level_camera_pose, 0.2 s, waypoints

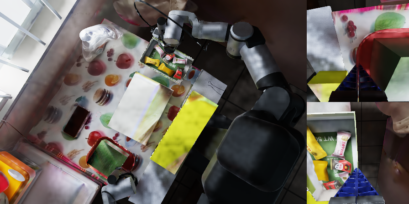R 101 1220 366, 0 100 1, 49 -1 87, 2. L -126 1211 -267, 1 100 -1, -84 1 55, 4. Camera 1302, 0 100 7, 100 0 0
R525805341500600501549499587002 L468803183501600499416501555004

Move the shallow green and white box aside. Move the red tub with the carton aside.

R527810345500600500549500587000 L465808179501600499415501553000
